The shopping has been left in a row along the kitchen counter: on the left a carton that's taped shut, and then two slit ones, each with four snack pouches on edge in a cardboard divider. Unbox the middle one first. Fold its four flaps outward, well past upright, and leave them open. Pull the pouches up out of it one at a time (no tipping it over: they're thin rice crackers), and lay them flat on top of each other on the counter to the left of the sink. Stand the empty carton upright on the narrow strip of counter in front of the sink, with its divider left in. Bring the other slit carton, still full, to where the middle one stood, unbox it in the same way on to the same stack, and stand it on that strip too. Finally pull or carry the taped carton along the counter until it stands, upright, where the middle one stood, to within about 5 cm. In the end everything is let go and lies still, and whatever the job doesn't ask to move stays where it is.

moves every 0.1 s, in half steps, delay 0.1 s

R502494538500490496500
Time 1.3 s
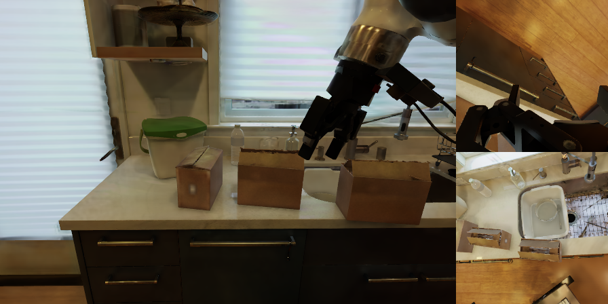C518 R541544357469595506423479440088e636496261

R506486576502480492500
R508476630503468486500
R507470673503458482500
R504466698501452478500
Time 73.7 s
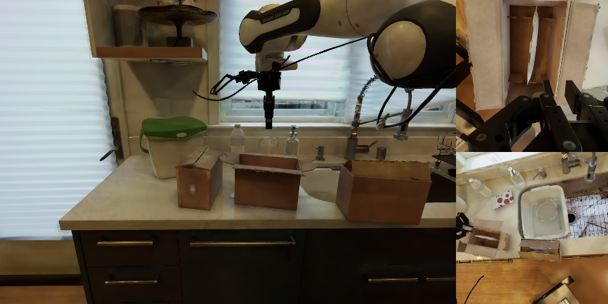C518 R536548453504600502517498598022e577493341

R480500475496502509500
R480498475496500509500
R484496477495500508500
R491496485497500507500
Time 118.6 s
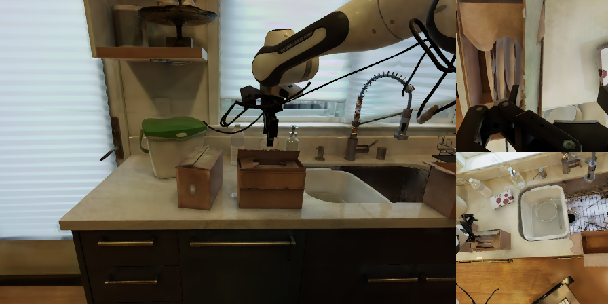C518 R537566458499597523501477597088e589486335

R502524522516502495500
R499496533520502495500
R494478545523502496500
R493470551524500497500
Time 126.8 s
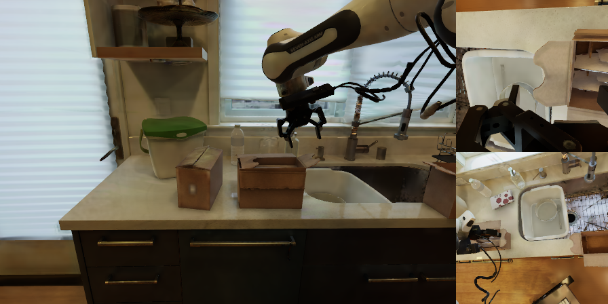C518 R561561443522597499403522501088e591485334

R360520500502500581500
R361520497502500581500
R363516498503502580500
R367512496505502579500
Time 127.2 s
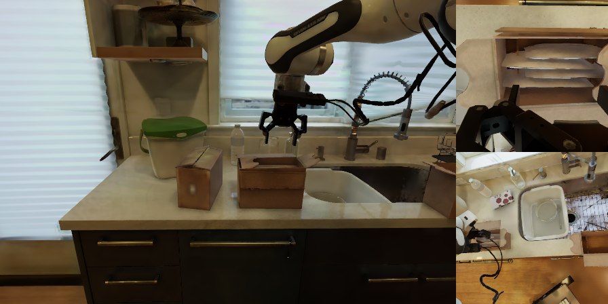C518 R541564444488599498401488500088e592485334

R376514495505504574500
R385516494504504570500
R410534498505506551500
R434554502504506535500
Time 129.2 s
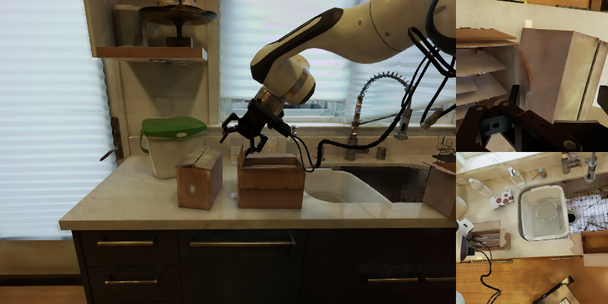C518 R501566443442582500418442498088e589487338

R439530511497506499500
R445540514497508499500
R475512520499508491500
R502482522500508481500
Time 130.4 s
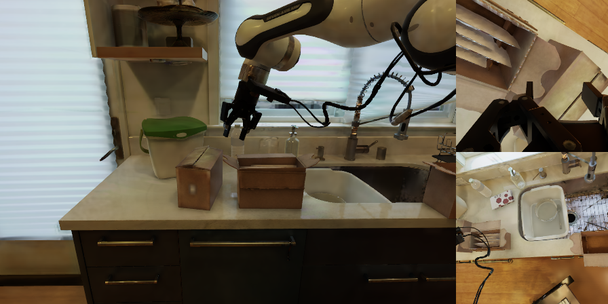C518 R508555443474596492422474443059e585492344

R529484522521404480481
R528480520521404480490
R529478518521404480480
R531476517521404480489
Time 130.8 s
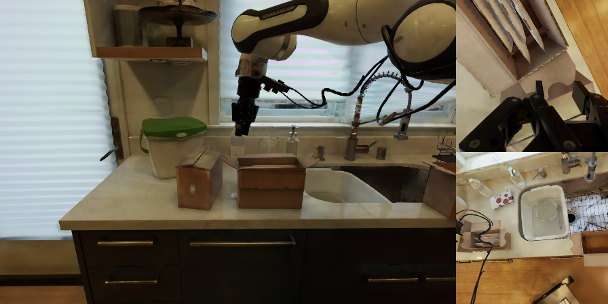C518 R514552444490599493456489411038e583494347

R527478514518414483483
R523482512514426485493
R514488508508450490494
R505494504504472495500
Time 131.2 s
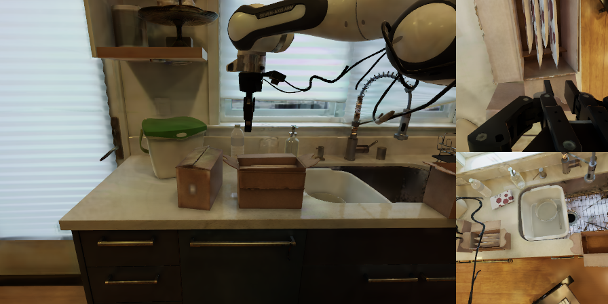C518 R519549446500600499493499400022e582494347

R498496501502486499500
R496498500503492501500
R496498500
R496498500
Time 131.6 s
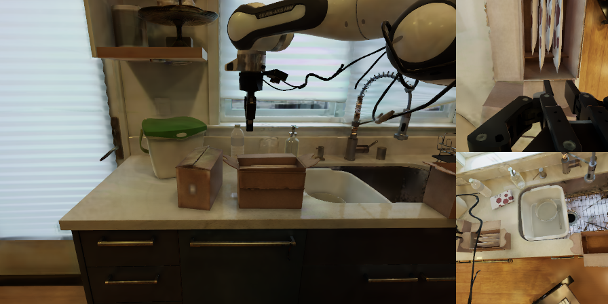C518 R519549446500600499498499400022e582494347

R496498500
hold
hold
hold
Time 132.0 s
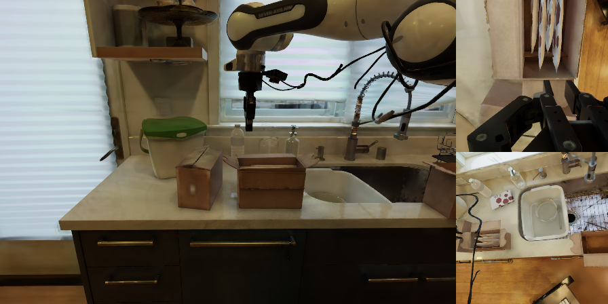C518 R518548446500600499500499400022e582494346

hold
hold
R504502500
R504504500
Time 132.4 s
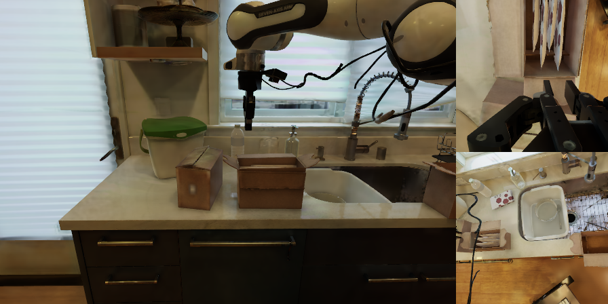C518 R518548447500600500500500400022e582494346

R504504500
R503502498
hold
hold
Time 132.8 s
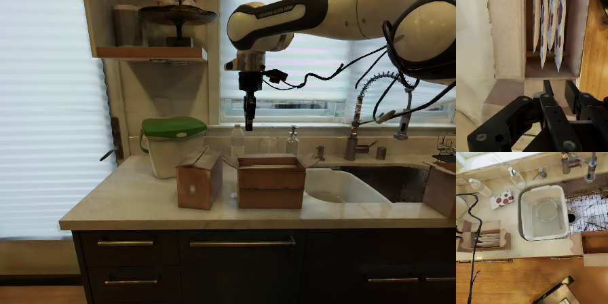C518 R519548447500600500499500400022e582494346

hold
hold
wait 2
R498524501502500499500
R497548502504500500500
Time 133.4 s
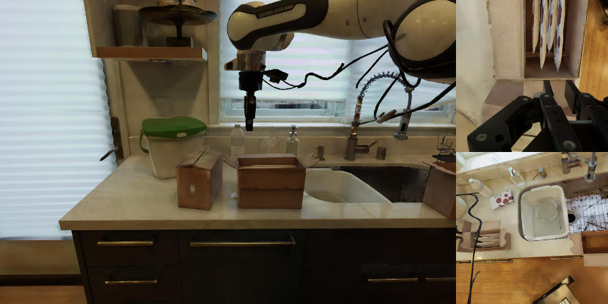C518 R519549447500600500499500400022e582494345

R497588502509500499500
R499616498513500499500
R503620493512502497500
R507614489512502497500
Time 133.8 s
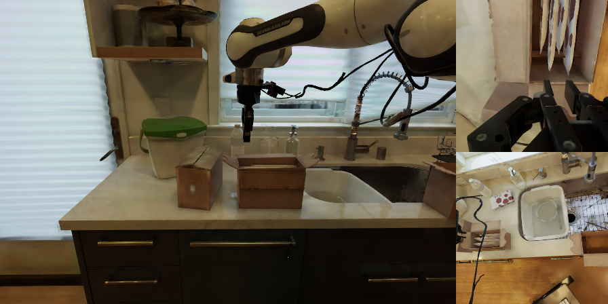C518 R517563449499600506501506400022e583492344

R509590488510504497500
R507570489508504498500
R506558490506506499500
R502554492504506500500
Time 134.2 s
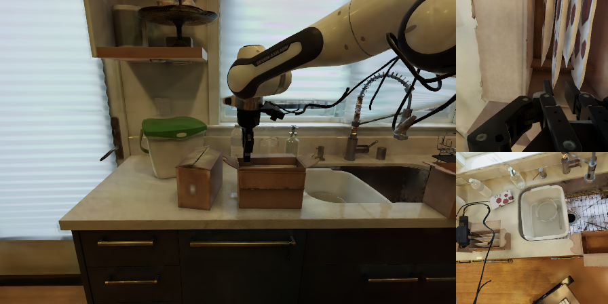C518 R518577448500600509502509400022e583491343

R500550493502506499500
R500546496
R496528498
R494516501
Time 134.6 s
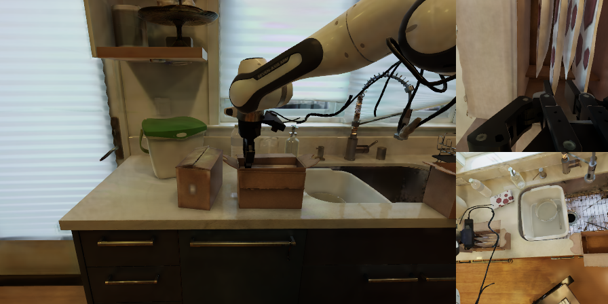C518 R519584446500600510502510400022e583491342

R493506504502506499478
R491502505502506499478
R491502505502506499481
R491502505502504499489
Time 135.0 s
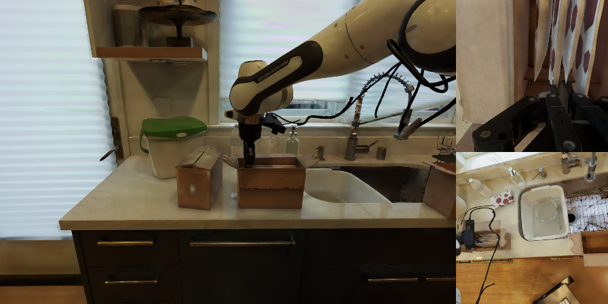C518 R519585446500600510501510401011e583491342

R491502505500504500489
R493502504500502500489
R494502506
R494502506
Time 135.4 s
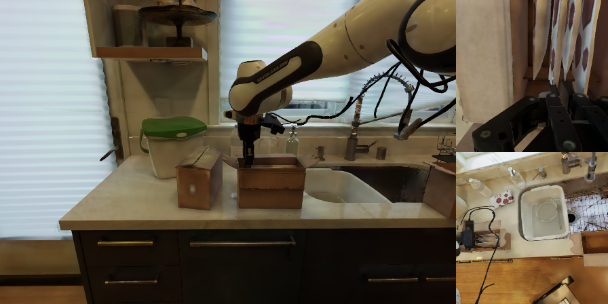C518 R518585446501599510499510401011e583491342

R494502506
R494502506
R496502505
R496500505
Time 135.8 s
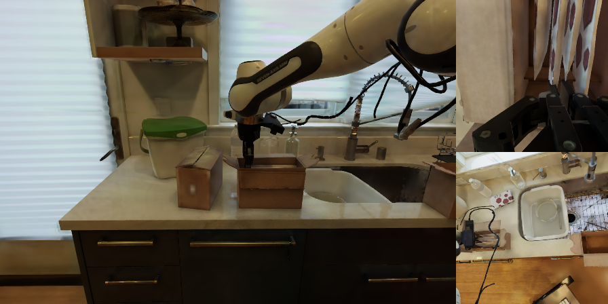C518 R518585447501599511499511401011e583492343

R497500502
hold
hold
hold
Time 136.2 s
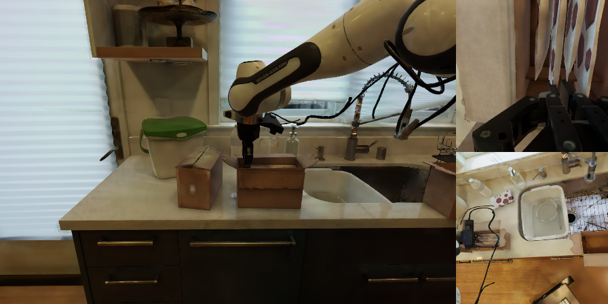C518 R518585447501599511499511401011e583492343

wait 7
R502480492
R504458491
R504434488
R508412486
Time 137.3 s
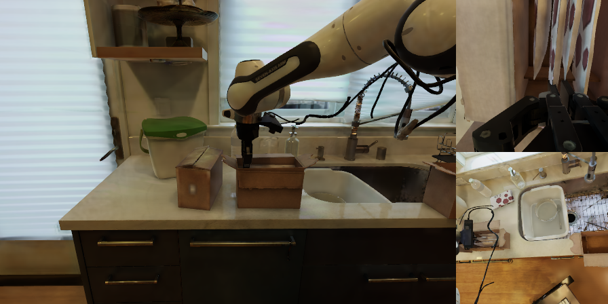C518 R517583447501600510500510400011e583492343

R512394486
R516384484
R518362483
R517346481
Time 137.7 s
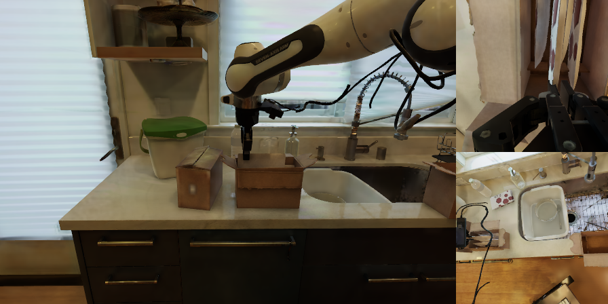C518 R517569446502599511499511401011e583490340

R517344485
R515348491500496504490
R527390514504488507490
R539428537508480509490
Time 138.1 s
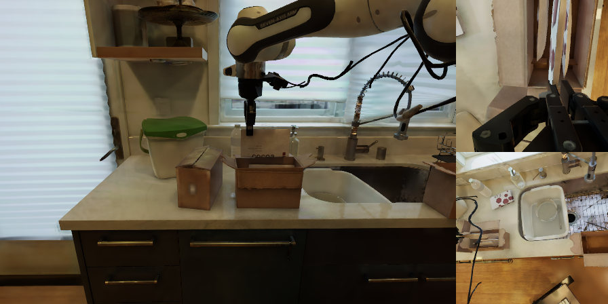C518 R519547446502599513500513401011e585488338

R565478578515468510490
R588512608523458512490
R602534635530450515490
R609548644533446516490
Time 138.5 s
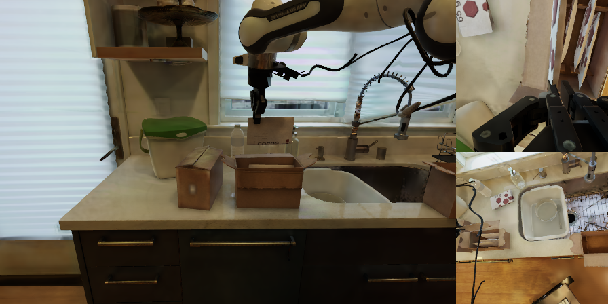C518 R529545461496597522517523404011e588489340

R605556649537444515490
R597560651540446516490
R567572651542454517490
R539582651545462517490
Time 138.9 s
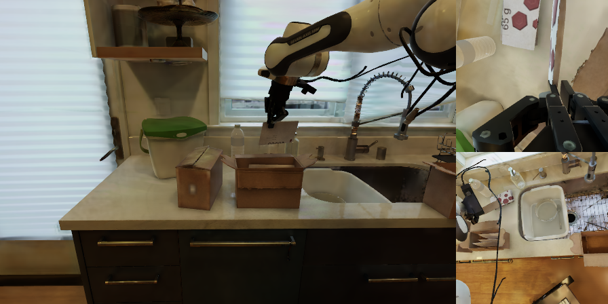C518 R544555484481591536539541417011e593492347

R500586633542474519490
R474584616537482520490
R465562586529490518490
R470538567524494513490
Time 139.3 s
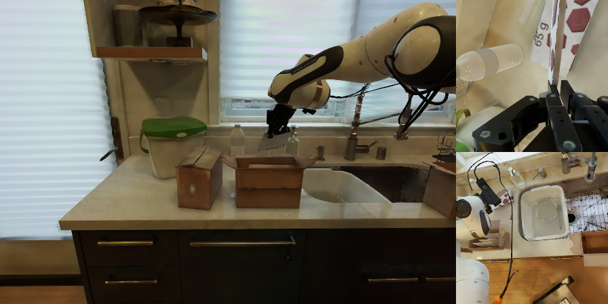C518 R543571501470582549543557430011e595500357

R484508544518498510490
R498488527511500507490
R506478518508500505490
R509476511507500503490
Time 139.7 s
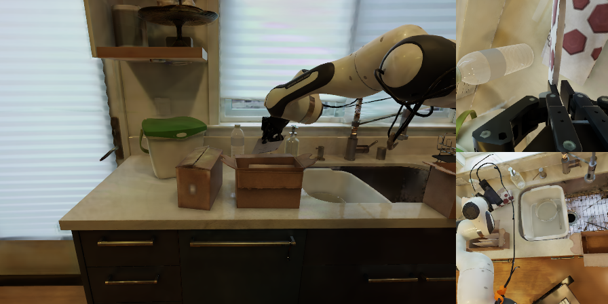C518 R540574506467579552542562433011e594505361

R510480508507500503490
R509486507
R509490504
R507494500
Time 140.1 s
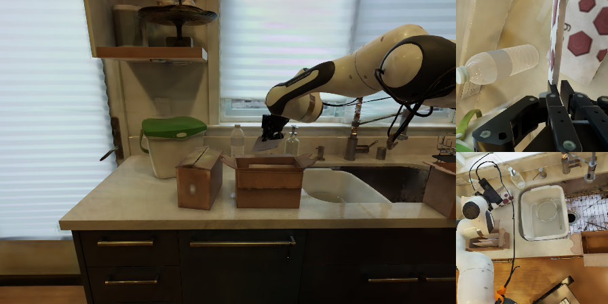C518 R540572507466577554541564435011e594505361

R506496499
R502498496
R501500495
R501500495
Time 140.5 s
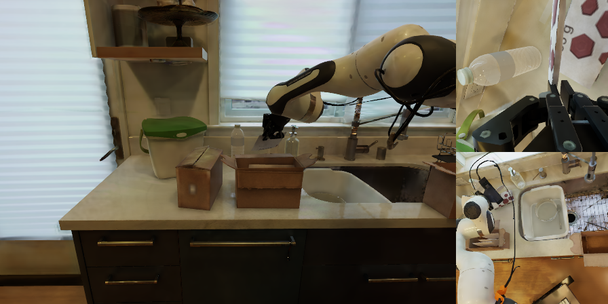C518 R541572507466576554541564435011e594504361

R501500495
R501500495
R501500495
R501500495
R501500495
R502498496
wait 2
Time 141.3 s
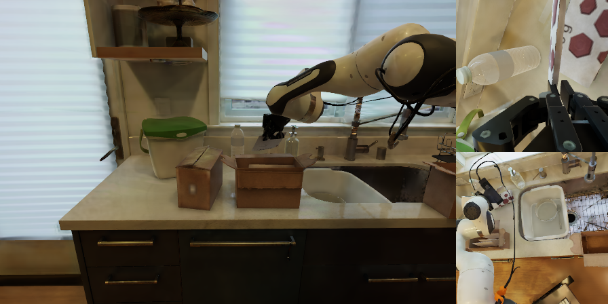C518 R541572507466577554541564435011e594504361

hold
hold
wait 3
R498520497
R499538494
